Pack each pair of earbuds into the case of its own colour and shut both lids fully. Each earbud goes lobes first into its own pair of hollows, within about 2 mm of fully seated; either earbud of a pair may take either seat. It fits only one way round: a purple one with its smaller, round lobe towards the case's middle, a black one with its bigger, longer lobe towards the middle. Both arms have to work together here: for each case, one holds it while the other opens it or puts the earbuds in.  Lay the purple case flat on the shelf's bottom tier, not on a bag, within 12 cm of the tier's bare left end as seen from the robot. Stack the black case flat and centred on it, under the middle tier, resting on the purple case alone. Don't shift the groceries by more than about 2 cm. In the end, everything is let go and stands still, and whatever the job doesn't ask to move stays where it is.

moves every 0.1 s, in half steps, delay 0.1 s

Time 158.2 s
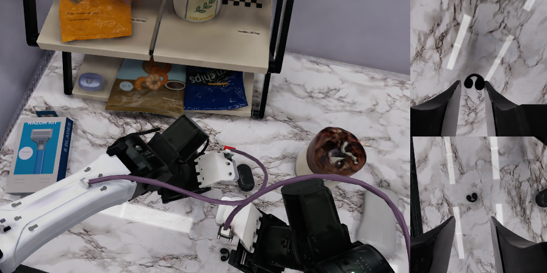C567 R518660266434573519530503595046 L490682296538592506512502401026

L532536487496524487500
L530534487498518486500
L530536487496514487500
L526538488496512487500
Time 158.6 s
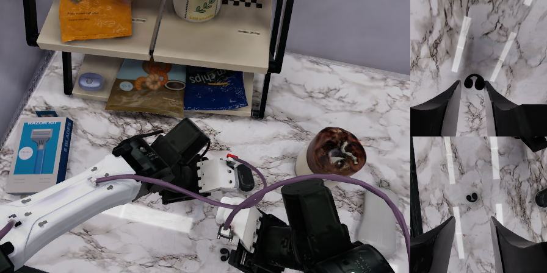C567 R518660266434573519530503595046 L491685295538592504504502400026

L528536488494512487500
L528534488494512487500
L528530488495512489500
L526526488497510488500
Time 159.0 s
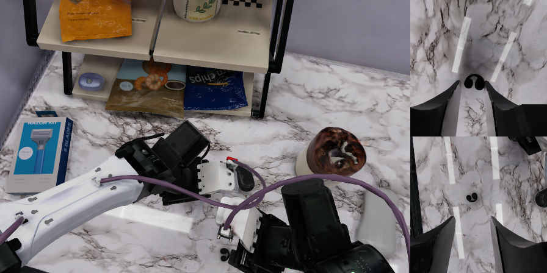C567 R518660266434573519530503595046 L491687295538592503503502400026

L523522487495510489500
L523520487495510489500
L523518487495510489500
L523518487495510489500
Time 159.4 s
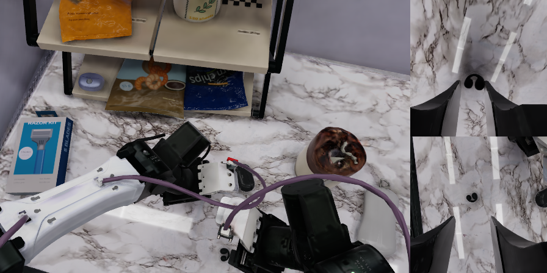C567 R518660266434573519530503595046 L491688295539592503503502400026

L521516488495508489500
L516510491497506490500
L514502498500504494500
L509498502
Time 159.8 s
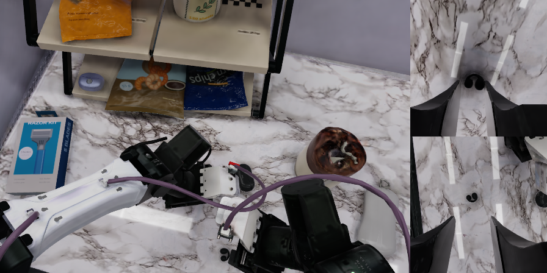C567 R518660266434573519530503595046 L493691294542591500500500400026

L505496503
hold
hold
hold
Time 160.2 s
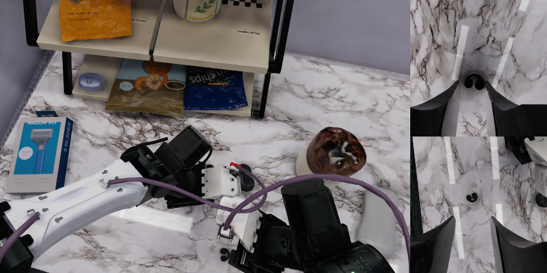C567 R518660266434573519530503595046 L494691294543590500498500400026

hold
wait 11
L499498502500500500520
L501498502500500500520
L501498502500500500516
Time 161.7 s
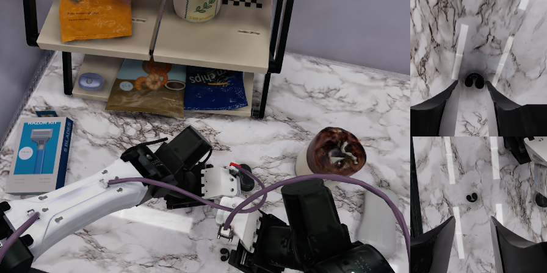C567 R518660266434573519530503595046 L494691293543590500499500400037

hold
hold
hold
hold
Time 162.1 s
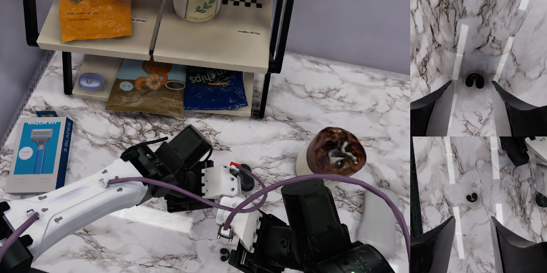C567 R518660266434573519530503595046 L494690294543590500499500400045

L498484501
L500466500
L501446502499500498500
L502432501
L517428508501496481500
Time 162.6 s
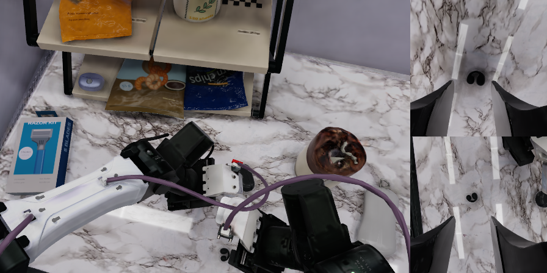C567 R518660266434573519530503595046 L495687294542591499499500400045

L530424512503494466500
L547434518503492451540
L560446527502490441540
L566464529503490437540
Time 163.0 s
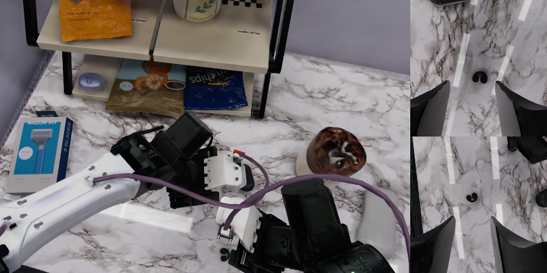C567 R518660266434573519530503595046 L499679296552585502500502400070

L570476528502490435517
L575474531506492432512
L581466535508492427500
L582466539510492426500
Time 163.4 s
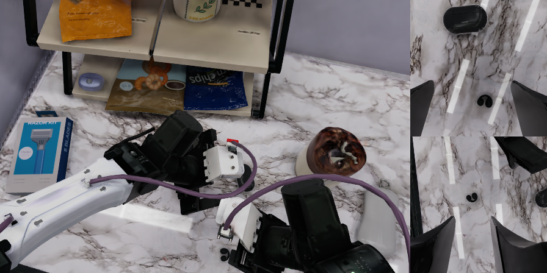C567 R518660266434573519530503595046 L506680300570571506507501400099

L575472539509492431500
L563480530509496443500
L548488524507496452500
L537488519507498460500
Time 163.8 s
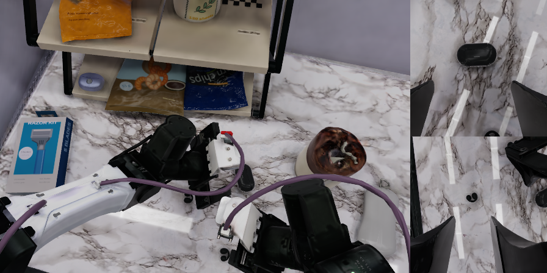C567 R518660266434573519530503595046 L515680304585551511512502401099

L529490515507498465500
L524494512506500469500
L519496509505500474500
L514498506506500476500
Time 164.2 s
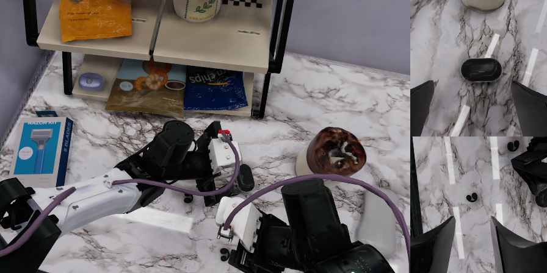C567 R518660266434573519530503595046 L519681306591540514514502401099

L512498505504500478500
L509498504504500478500
L506496500503502482500
L501494498502502487500
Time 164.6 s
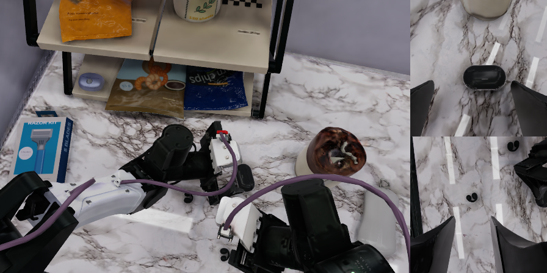C567 R518660266434573519530503595046 L522683308593533516516503401099

L499490496501502489500
L496492495502502491500
L496494495500502492500
L496496495500502494500
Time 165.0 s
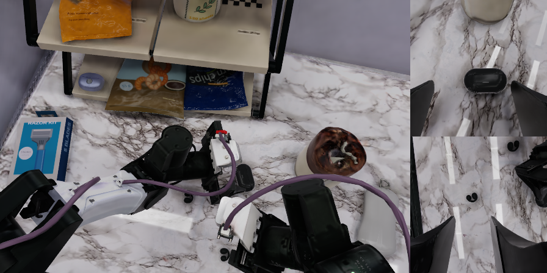C567 R518660266434573519530503595046 L522682308594531516516503401099

L496496495500502494500
L498496499
L498496501
L499496502
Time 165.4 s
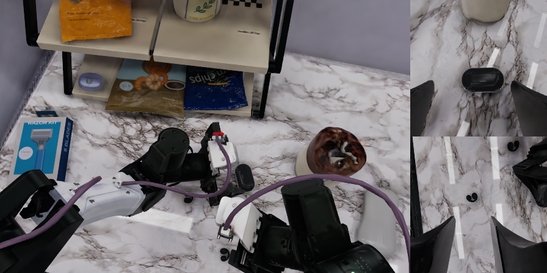C567 R518660266434573519530503595046 L522682307595529515515503401099

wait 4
L503504495
L507504490
L511506487501496502500
L514506484
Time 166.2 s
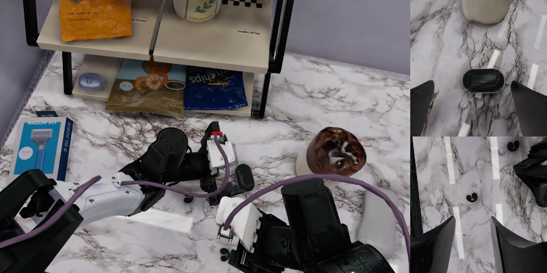C567 R518660266434573519530503595046 L522681307595528515515503401099

L516504483501494502500
L518502482
L515498487
L509498495
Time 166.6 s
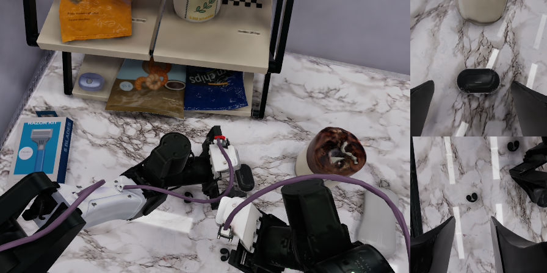C567 R518660266434573519530503595046 L523683305594529516516502401099

L506496500
L506496498
L508496498
L508496498
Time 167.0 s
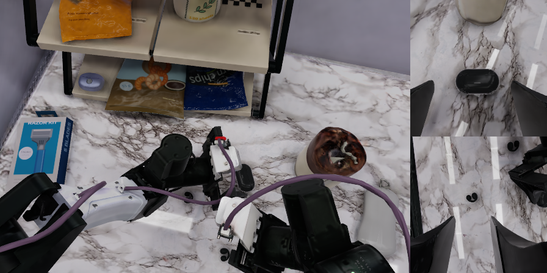C567 R518660266434573519530503595046 L523683305594529517517502401099

L506496498
L502496499
hold
hold
